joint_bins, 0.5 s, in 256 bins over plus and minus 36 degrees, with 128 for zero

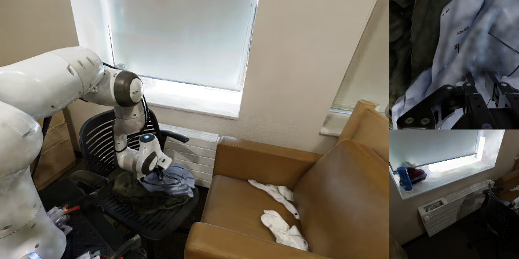R joints 22 78 -2 -95 2 192 53, 582 196 -257, 30 7 -95, 53 82 22, 22. Camera 22 -429 526, 70 52 -48, 62 -78 7

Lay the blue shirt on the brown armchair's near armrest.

129 128 127 128 129 128 128 0
